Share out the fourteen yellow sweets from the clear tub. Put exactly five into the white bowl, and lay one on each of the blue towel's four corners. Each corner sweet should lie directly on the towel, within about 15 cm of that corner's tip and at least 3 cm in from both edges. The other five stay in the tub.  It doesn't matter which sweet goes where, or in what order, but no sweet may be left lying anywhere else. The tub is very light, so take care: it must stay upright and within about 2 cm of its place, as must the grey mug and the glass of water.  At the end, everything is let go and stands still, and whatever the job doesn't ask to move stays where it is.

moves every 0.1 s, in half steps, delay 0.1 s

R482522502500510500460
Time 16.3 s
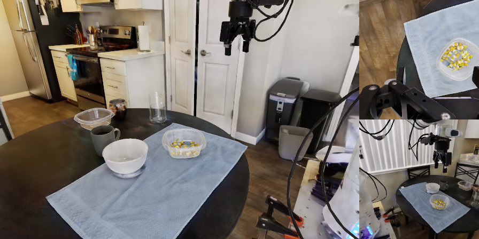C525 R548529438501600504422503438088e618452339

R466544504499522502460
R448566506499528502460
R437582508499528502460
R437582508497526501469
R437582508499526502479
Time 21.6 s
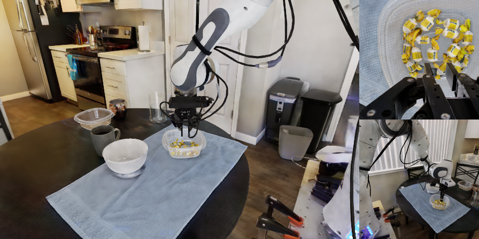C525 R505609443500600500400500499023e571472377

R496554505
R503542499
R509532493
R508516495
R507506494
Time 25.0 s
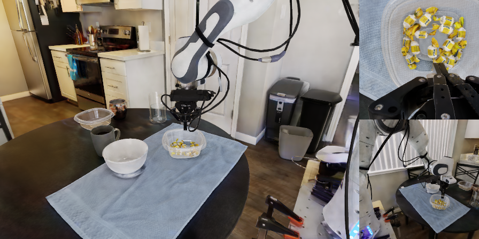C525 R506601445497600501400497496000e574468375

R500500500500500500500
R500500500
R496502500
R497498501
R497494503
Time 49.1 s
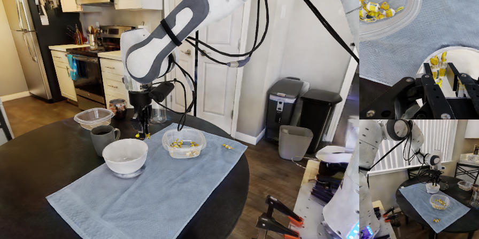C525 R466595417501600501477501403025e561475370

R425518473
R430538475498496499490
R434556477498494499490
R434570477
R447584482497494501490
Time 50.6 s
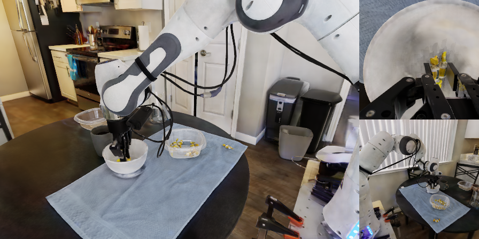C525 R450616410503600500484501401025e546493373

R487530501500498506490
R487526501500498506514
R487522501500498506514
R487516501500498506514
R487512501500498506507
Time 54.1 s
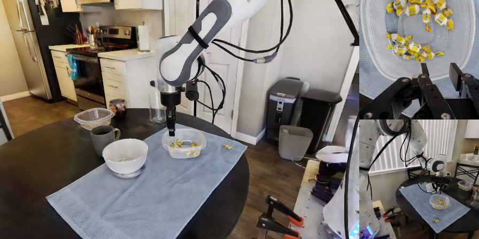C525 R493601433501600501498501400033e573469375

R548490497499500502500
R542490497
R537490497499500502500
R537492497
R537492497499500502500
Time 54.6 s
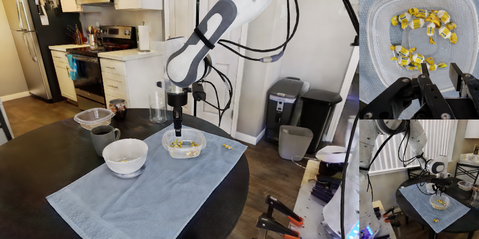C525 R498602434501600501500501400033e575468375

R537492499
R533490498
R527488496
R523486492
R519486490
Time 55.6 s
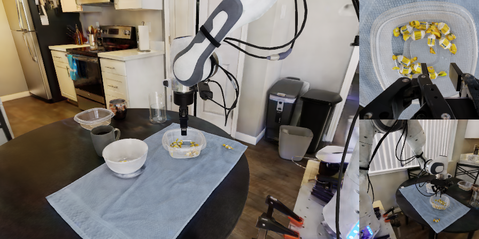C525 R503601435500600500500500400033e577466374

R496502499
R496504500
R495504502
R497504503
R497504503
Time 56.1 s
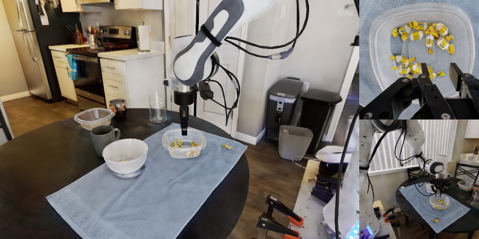C525 R504601434500600500500500400033e577466374

R497504503
R497504503
R497504503
R497504503
R496528505498502499491
R495554507498504499491
R492574510500504500492
R489586511
R489580511
R487568510
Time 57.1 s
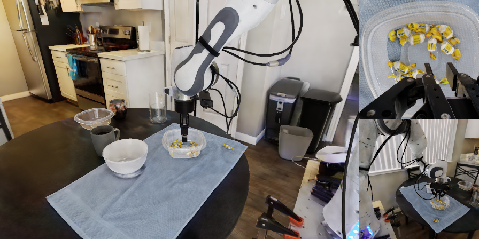C525 R504610434500600500499500400024e574469377

R493548506
R499534502
R502518501
R501506503
hold
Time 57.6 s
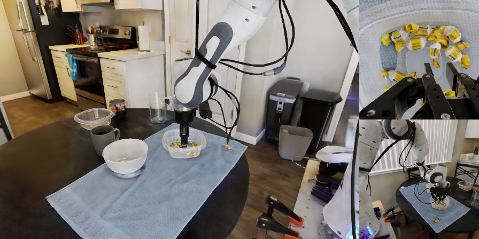C525 R504619434500600499499499400024e570474381

hold
hold
hold
hold
hold
R499506502
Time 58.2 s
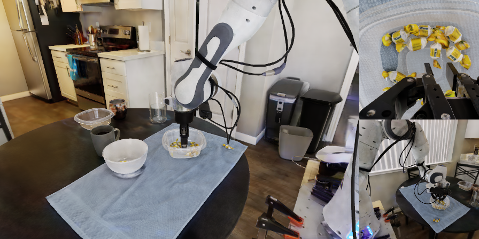C525 R504619435500600500498500400024e570474381

R499514502
R499520502
R497526501
R497526501
R497522503
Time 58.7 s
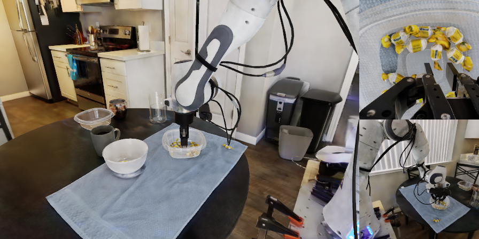C525 R504621435501600501498501400024e569475381

R497516503497502501477
R497512503497502501477
R497506501499500502480
R497504501499500502490
R500504500500500500495
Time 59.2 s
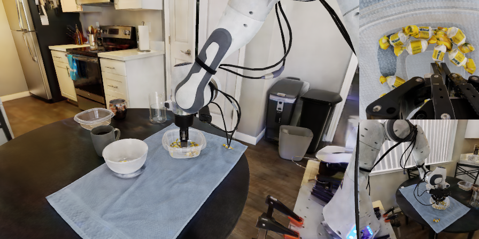C525 R504622435500600500498500400005e569476382

R503504499
R503490499
R503476499
R503446499
R505418498
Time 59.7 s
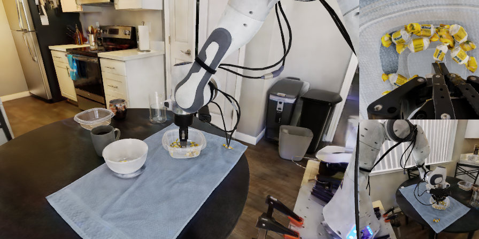C525 R503622435500600501498501400003e569475381

R508384501
R510360502
R508380518494500498498
R506410528492500499498
R505444532492498499498
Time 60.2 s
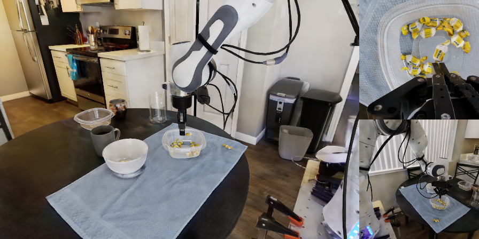C525 R502603440500600504497504400003e574469376

R503470531490498498498
R500484522490498498498
R495492518491496501498
R494496515491496501498
R495500513489496500498
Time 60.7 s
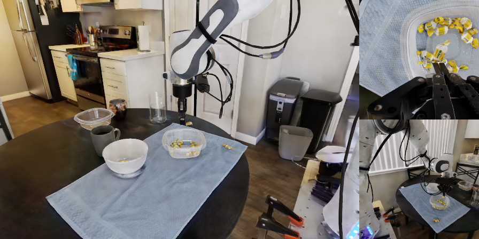C525 R502597447500600504496504400002e576468377

R496500511490496498498
R496498511490496498498
R496498511491496501498
R496500509491496501498
R500502504491498501498
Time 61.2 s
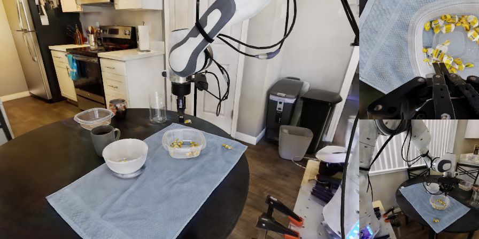C525 R501596450500600504496504400002e576469378

R501502498489498500498
R500502494490498498498
R500502494492496499498
R500502494492496499498
R500502494493496502498
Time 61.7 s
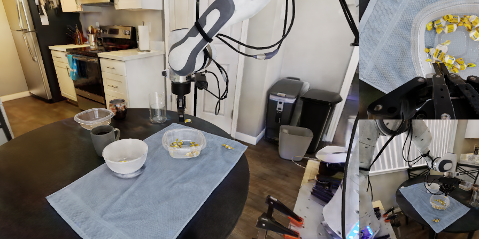C525 R501596451501600503496503400002e575470379

R500502496496498500498
hold
R497500497
R497500497
hold
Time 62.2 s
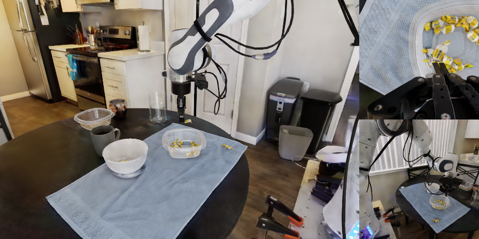C525 R501596450501600500498500400002e575470380

hold
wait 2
R495500518500516500498
R491500533500532500498
R487502557500546500498
R482506575500552500498
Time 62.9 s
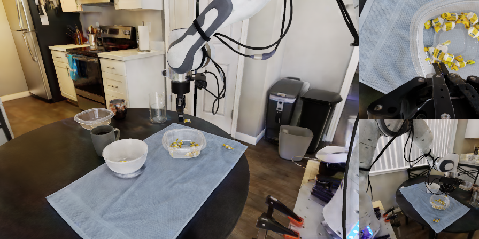C525 R500596452500600500490500401002e575471381

R476516589501554498498
R473524597501554498498
R476522574501540498498
R475534572501540498498
R474540573501542496498
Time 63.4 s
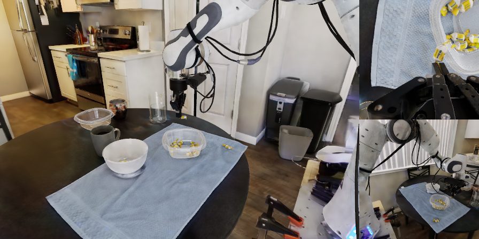C525 R497597466499600499462499408002e570479387

R479534560501536496498
R478548562503538497498
R478560562503544497498
R482548547503534497498
R483554545502538494498
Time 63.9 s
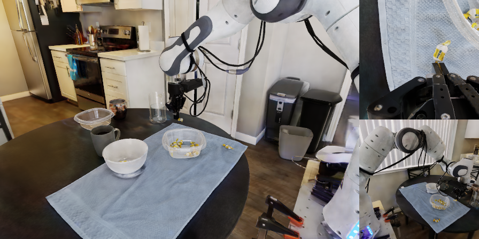C525 R495605476498600498441498419002e566489394

R483556543502542494498
R485542533504534495498
R485544533504536495498
R487542527504538495498
R491536524504534495498
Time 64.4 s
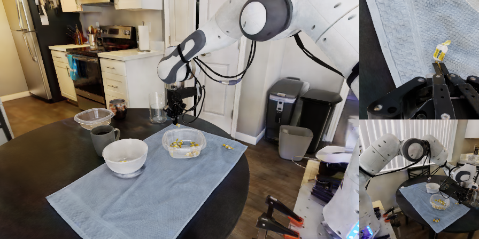C525 R493614482498600498425497434002e562499398

R491534522504522495498
R493530519504514495498
R494526517504508495498
R494522515504506495498
R495518513504504495498
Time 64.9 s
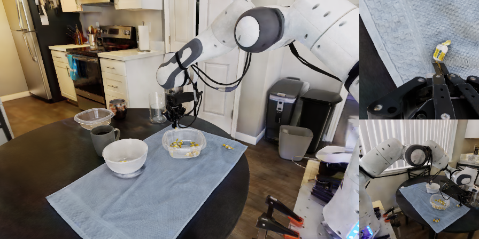C525 R492620485498600498418497442002e560505400

R498516512504504495498
R498518510504504495498
R499516508504504495498
R499512508503502497531
R500510506503502497531
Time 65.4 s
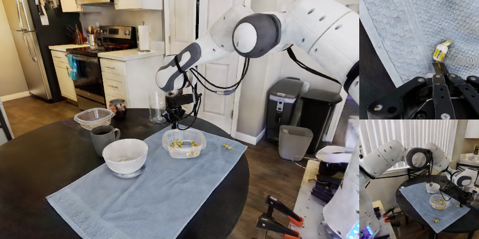C525 R491623486498600498418498443004e560508401

R502510505503502497528
R502508505504502495518
R502504505504502495509
R500502504
hold
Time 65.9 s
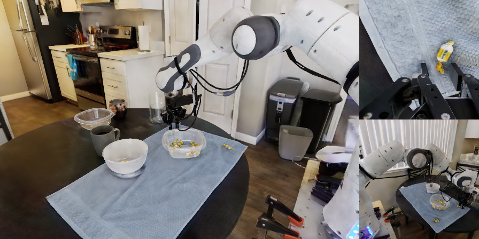C525 R491624487499600499418499443033e559509401

hold
hold
hold
R502488494
R504474491
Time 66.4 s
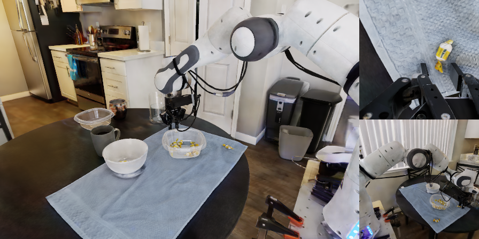C525 R491624487500600500418500443034e558509400

R505450482499506502500
R508428473499510502500
R512406458498524506500
R520392441496536505500
R529388419495544507500
R535390404495546507500
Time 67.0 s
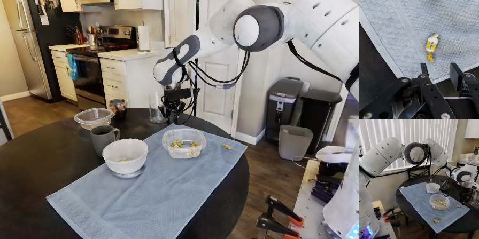C525 R489613486497600501411498455034e559502397

R539412387495544507500
R542432379497544507500
R541456394499534508500
R542472392501534509500
R542480392501536509500
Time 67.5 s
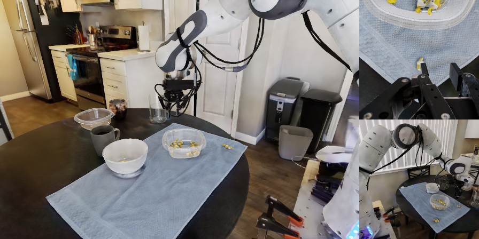C525 R492600471494600500402494481034e563484387

R538484401502532507500
R536486396501532509500
R533486397503532510500
R533488403503530510500
R532490412503528508500
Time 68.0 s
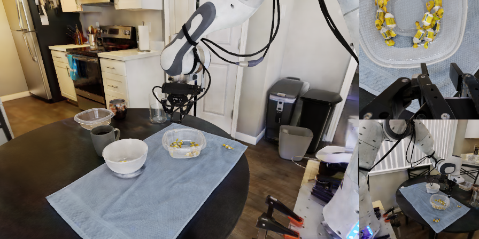C525 R495600456491600501400491503034e567474378

R530492422503526508500
R528492434502524507500
R524492443502520507500
R520490454502516507500
R517490462503516508500
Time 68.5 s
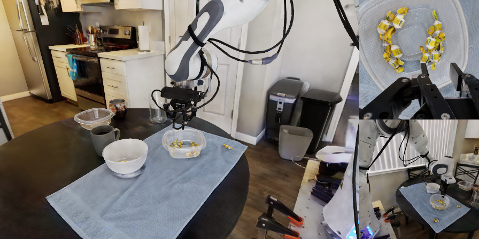C525 R498601446489599502402489519034e570469372

R516490465503516508500
R515492467503516508500
R513494466503516508500
R513494466503518508500
R512490470504512506500
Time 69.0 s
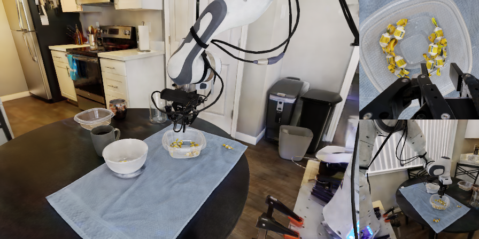C525 R499602442487599503405487530034e571468370

R512488475502506505500
R510484480
R510484485
R510484485
R508486484
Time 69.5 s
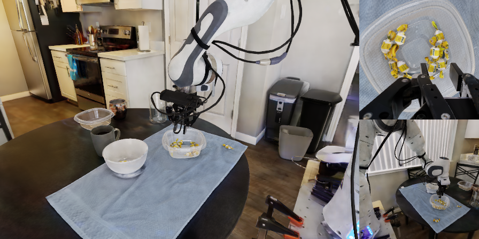C525 R499603441487599504407486534034e571467369

R508486484
R505490487
R502494490
R500500496
R496502499
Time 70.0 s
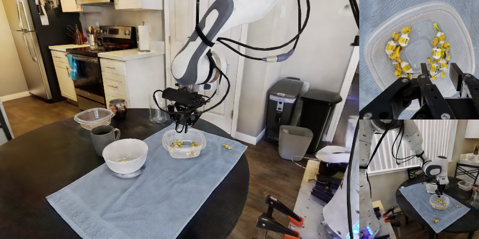C525 R501600439485599505407484534034e574465368

R497504503
R496504505
R498504506
R498504506
R498504506
R498504506
R498504506
R498504506
R496504505
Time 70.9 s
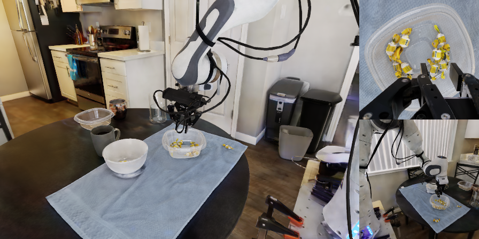C525 R501600438485599505407484534034e574465368

R496504505
R497502503
R497502503
hold
hold
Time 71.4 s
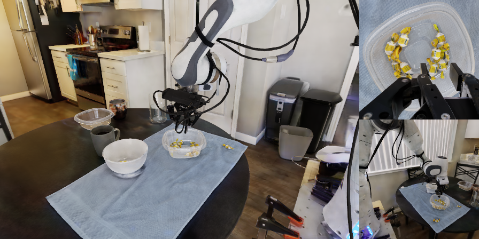C525 R500601439485599505407484533034e573465368

hold
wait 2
R496524500501508498509
R490548503499516497509
R485570505499518497507
R477584508499516497500
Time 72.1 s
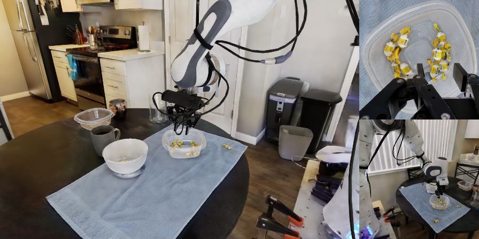C525 R500604439486599505408485536043e572467369

R477580508501512498500
R479570511501510498500
R487550506500508500500
R496534500
R499518497
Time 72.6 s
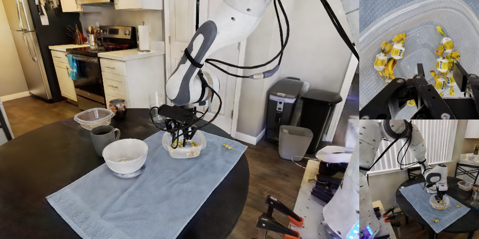C525 R498617440488599505409487540043e564474373

R501506498
hold
hold
hold
hold
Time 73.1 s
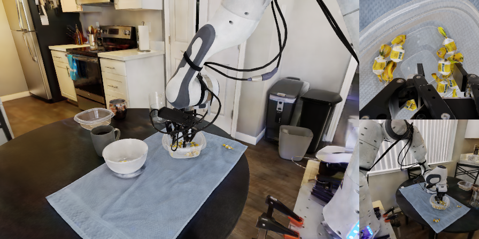C525 R498619440487599505410486541043e563475374

hold
hold
R501506498
R498514499
R497520501
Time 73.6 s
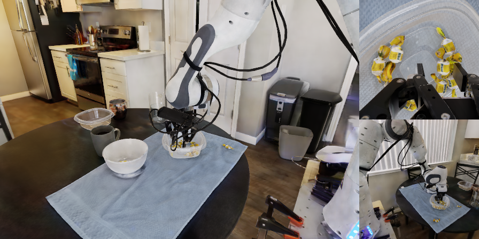C525 R498619440487599505410486542043e563475374

R497524501
R499526502
R502524501
R502522501
R503518499
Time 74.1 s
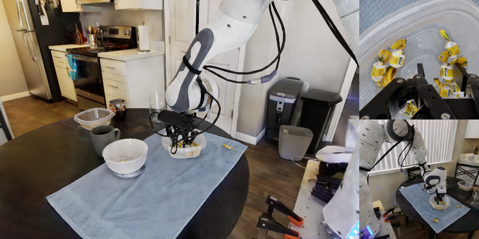C525 R498622439487599505411486543043e562477375

R499508502
R495500507
R495500507501498498460
R495502507501498498460
R498502506501498498461
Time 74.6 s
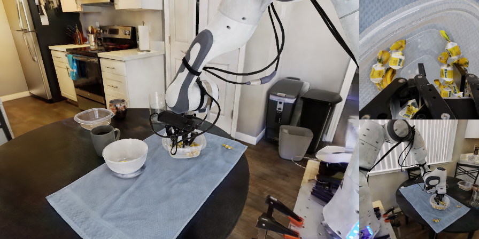C525 R498622439487599506411486543035e561477375

R499502504501498498471
R499502504501498498481
R499502504501498498488
R501486503501498498488
R506472500501498498488
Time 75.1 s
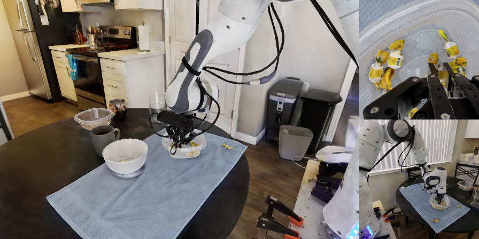C525 R497622439487599506411485543013e562477375

R512442496
R520416493498498495490
R529384486494498487490
R536362478490498481490
R535368477489500479490
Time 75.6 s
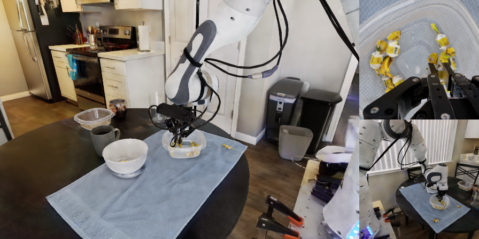C525 R498613441489599506410487542013e564473372

R530382477487500478490
R524424483492500482490
R520460488494500487490
R516484491497502490490
R516496491498502493490
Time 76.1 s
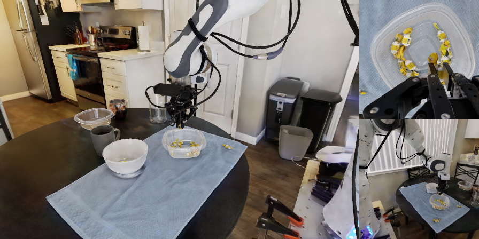C525 R500597439497600501409497542013e571466367

R515496495498500493490
R513494494
R510494495
R505494498
R503494499
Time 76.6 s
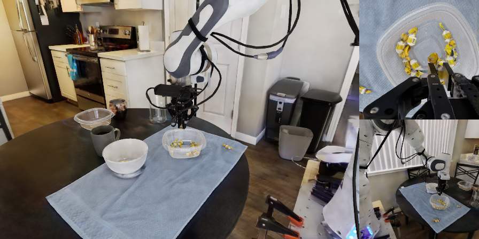C525 R502597438500600500409500542013e571466367

R501494498
R501496498
R501496498
hold
hold
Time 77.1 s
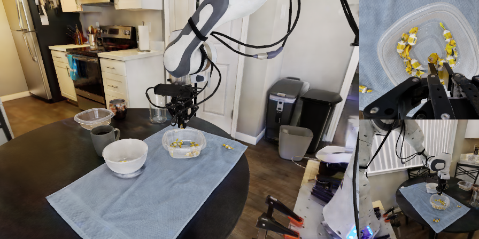C525 R502596438501600500409501542013e571466367

hold
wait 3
R494502470500494500490
R486502441500490500490
R477500414499486502490
R474500402501486503490
